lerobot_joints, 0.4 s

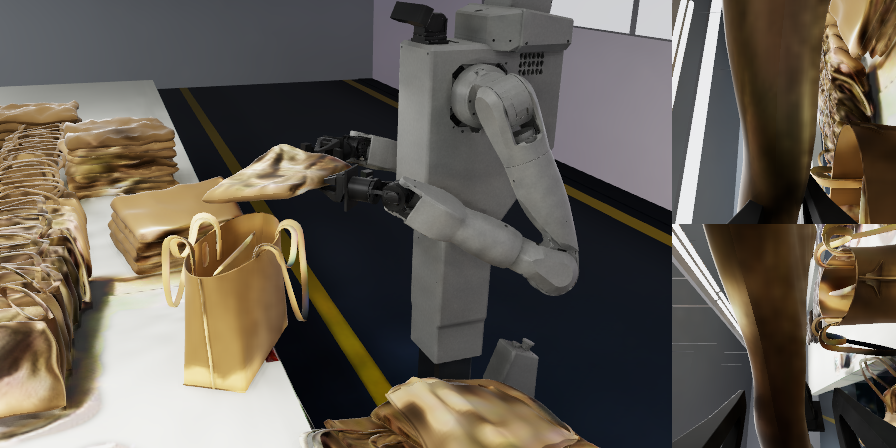R joints 38 -15 -12 147 -124 -33 -21, 346 -148 383, 75 67 5, 3 3 -100, 54. L joints -20 15 -8 -140 -64 -25 30, 405 42 377, 68 -73 -1, 0 1 -100, 18. Camera 963 1703 909, -32 -88 -34, -94 34 0
{"right_j1.pos": 37.8, "right_j2.pos": -15.2, "right_j3.pos": -12.0, "right_j4.pos": 146.7, "right_j5.pos": -123.7, "right_j6.pos": -33.2, "right_j7.pos": -20.7, "right_grip.pos": 60, "left_j1.pos": -20.5, "left_j2.pos": 15.0, "left_j3.pos": -8.1, "left_j4.pos": -140.5, "left_j5.pos": -63.9, "left_j6.pos": -25.0, "left_j7.pos": 30.4, "left_grip.pos": 20}

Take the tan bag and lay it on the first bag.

{"right_j1.pos": 47.0, "right_j2.pos": -15.7, "right_j3.pos": -20.1, "right_j4.pos": 148.2, "right_j5.pos": -126.3, "right_j6.pos": -37.4, "right_j7.pos": -14.6, "right_grip.pos": 61, "left_j1.pos": -28.4, "left_j2.pos": 15.1, "left_j3.pos": -2.6, "left_j4.pos": -144.8, "left_j5.pos": -64.8, "left_j6.pos": -24.4, "left_j7.pos": 27.3, "left_grip.pos": 0}
